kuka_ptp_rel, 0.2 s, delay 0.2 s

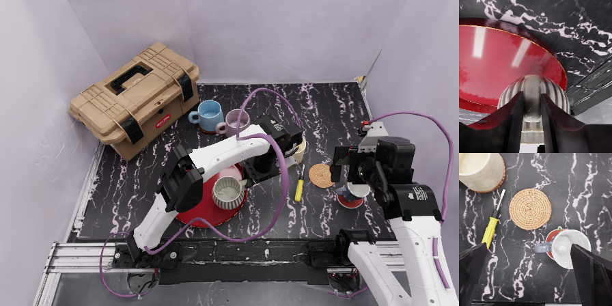R joints 0 38 47 -49 -1 0, 209 -305 204, 77 0 -64, 0 -100 -1, 90. L joints -59 129 121 -86 -1 7, 204 -20 114, -3 8 -100, -91 -41 0, 16. Camera -126 22 852, 51 2 -86, 0 -100 -3

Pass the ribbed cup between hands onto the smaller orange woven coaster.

R: GRIP(91.1)
L: PTP_REL {A1 -0.04, A2 0.47, A3 0.21, A4 -0.36, A5 -0.09, A6 -0.04}
L: GRIP(0.0)
